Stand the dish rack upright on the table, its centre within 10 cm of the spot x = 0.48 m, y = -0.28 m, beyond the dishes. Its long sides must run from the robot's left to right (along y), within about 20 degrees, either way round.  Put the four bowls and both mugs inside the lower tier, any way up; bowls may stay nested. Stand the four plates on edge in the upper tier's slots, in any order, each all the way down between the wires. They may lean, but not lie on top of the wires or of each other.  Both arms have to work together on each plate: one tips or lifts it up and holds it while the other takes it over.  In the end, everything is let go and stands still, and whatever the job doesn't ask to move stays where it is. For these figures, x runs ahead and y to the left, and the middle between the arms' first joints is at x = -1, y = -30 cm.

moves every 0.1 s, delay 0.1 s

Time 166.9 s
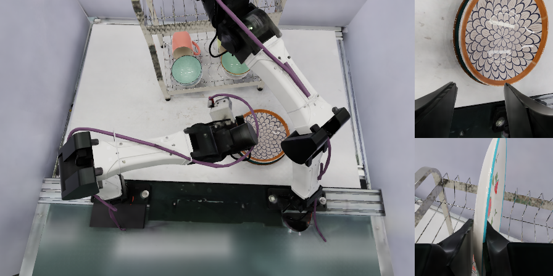C572 R492594386464498593593494536009 L526675307533577555589456508059

R491546497490498495492
R491548496489498494492
R491550496488498493492
R490553496488498493492
R490555496487498493492
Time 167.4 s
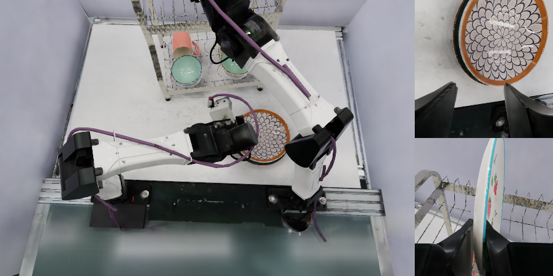C572 R492594386465494593593494535009 L526675307533577555589456508059

R490555497486498493492
R490554497486498492492
R490554497485498492492
R490554497485497492492
R490554497485497492492
R490554497485498492492
R490554497485498492492
R490554497485498492492
R490554497485497492492
R490554497485497492492
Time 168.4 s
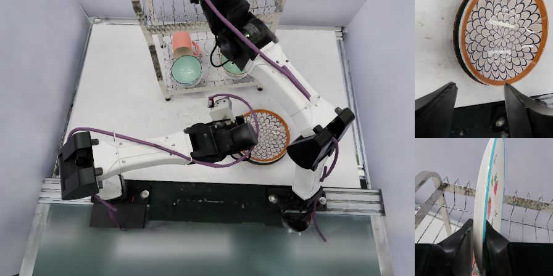C572 R492595385465492593594494535009 L526675307533577555589456508059

R490554497485498492492
R490554497485498492492
R490554498484498492492
R492545498487497493492
R493537498489497495492
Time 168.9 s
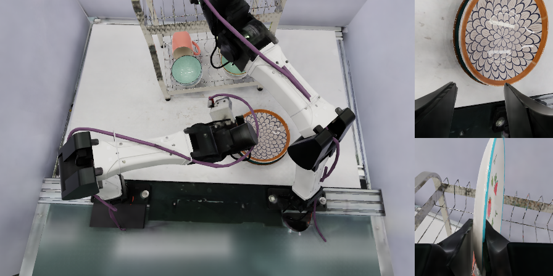C572 R492595385465491593594495535009 L526675307533577555589456508059

R494529498491497496492
R495521498493497498492
R496514498495496500492
R497506498497496501492
R498498498499496503492
R499490498501496505492
R500482498503496506492
R501474497505495508492
R501466496507495509492
R501458496510494511492
R502451495512494512492
R503448496513495512492
R506445497515496512492
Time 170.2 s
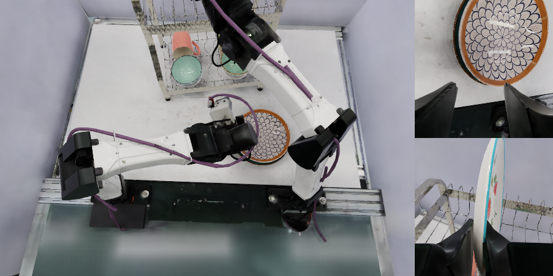C572 R491591385462489592593498538009 L526675307533577555589456508059

R508443499516498512492
R509451499514498511492
R508459499512499509492
R507467498510499507492
R506471498509499506492
